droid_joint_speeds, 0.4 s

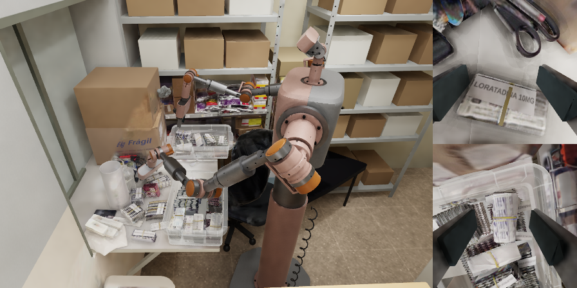R joints 165 -92 -102 -32 12 95 0, 701 -234 171, 21 4 -98, 16 -99 0, 56. L joints -133 -96 137 -46 -29 46 -16, 725 98 27, 45 -38 -81, -39 -90 21, 72. Camera -23 995 981, 31 -77 -56, -93 -37 0

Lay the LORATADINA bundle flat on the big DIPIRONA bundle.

[0.00, 0.00, 0.00, 0.00, 0.00, 0.00, 0.00, 0.29, -0.06, -0.03, 0.10, 0.08, -0.34, -0.01, 0.47, 0.07]
